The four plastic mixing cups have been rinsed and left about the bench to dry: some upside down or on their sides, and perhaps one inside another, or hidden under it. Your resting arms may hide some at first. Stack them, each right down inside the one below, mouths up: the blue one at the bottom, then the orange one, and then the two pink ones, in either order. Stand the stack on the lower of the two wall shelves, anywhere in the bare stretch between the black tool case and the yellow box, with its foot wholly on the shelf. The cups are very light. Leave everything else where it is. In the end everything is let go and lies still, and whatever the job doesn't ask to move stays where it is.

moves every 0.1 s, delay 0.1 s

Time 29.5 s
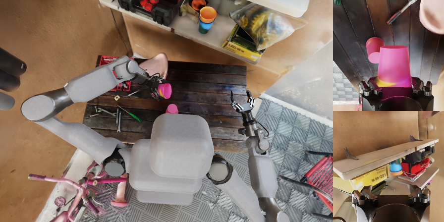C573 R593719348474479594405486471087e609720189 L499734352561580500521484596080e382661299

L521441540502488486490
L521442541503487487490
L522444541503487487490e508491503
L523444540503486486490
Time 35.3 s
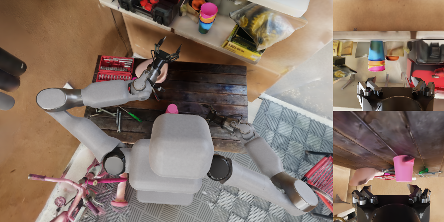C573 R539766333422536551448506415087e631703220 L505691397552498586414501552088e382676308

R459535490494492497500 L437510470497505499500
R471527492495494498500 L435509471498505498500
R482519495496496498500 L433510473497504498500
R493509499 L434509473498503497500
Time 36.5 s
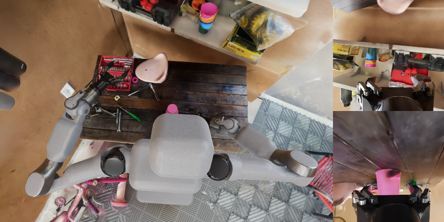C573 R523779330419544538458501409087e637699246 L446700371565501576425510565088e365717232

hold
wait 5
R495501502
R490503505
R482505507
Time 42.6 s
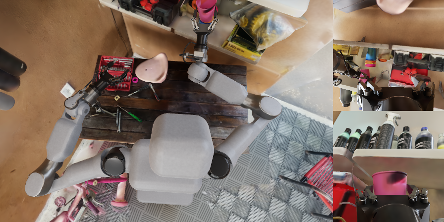C573 R543659424507450586596480480078e612701311 L446701372565501576425510565088e365717232

R520499538497500512490e487495512
R515500526498501508490e492493507
R507497512499500503490
R501497503
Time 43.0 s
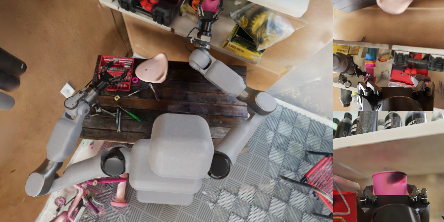C573 R551658440516457589598498481078e607700316 L446701372565501576425510565088e365717232

R501498500
hold
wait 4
R501505500
R500512500
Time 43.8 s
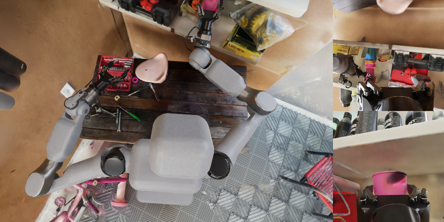C573 R551658440516457589598499482078e607700316 L446701372565501576425510565088e365717232

R500525500
R500535500500501500490
R500536501
R499533501e500501500
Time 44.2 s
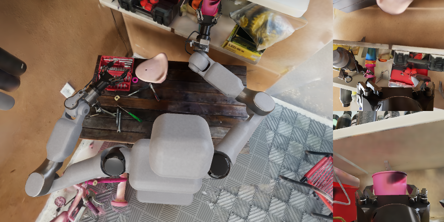C573 R552666440517456588598499481078e607703316 L446701372565501576425510565088e365717232

R500524501e500495500
R500515500
R501506500500500500514
R500504500500500500511
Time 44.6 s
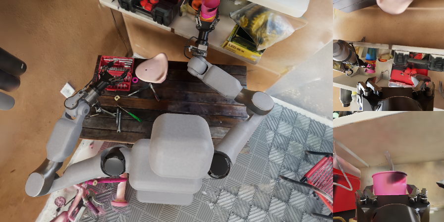C573 R551674440517456588598499481078e607703316 L446701372565501576425510565088e365717232

R500504500500500500509
R500504500e500494500
R501504500e500494500
hold
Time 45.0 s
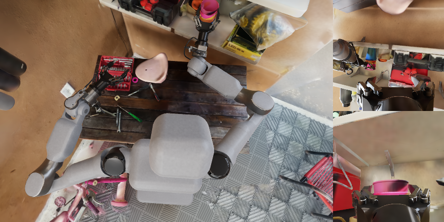C573 R551675440516456588598499481087e607703316 L446701372565501576425510565088e365717232

hold
hold
hold
R499501494
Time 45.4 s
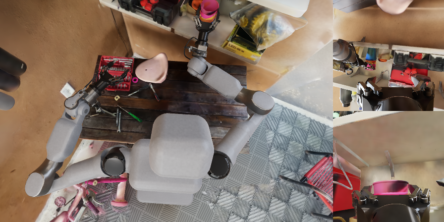C573 R551675440516456588598499481087e607702316 L446701372565501576425510565088e365717232

R497500488
R493499476
R491499466
R488499457
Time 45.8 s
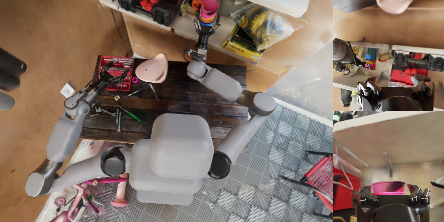C573 R551676433518456588598499480087e609702314 L446701372565501576425510565088e365717232

R486499453
R486499455
R487499459
R490499471
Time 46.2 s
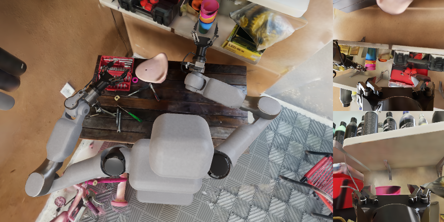C573 R547675416518456588598499480087e613702310 L446701372565501576425510565088e365717232

R493499480
R497500490
R498500496
hold
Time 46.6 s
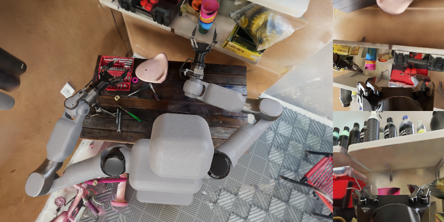C573 R545675410517456588598499481087e614702309 L446701372565501576425510565088e365717232

hold
hold
hold
hold
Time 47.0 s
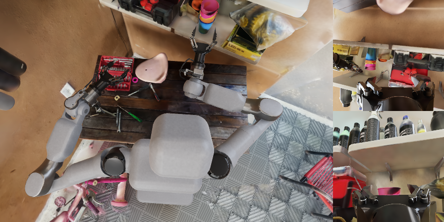C573 R545675409517456588598499481087e614702309 L446701372565501576425510565088e365717232

hold
hold
hold
hold
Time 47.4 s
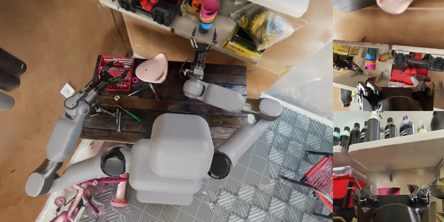C573 R545675409516456588598499481087e614701309 L446701372565501576425510565088e365717232

hold
hold
hold
hold
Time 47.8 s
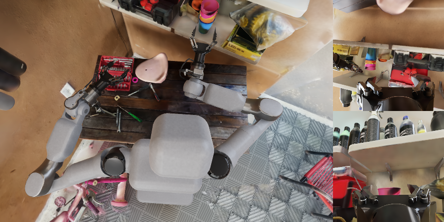C573 R545675409516456588598499481087e614701309 L446701372565501576425510565088e365717232

done
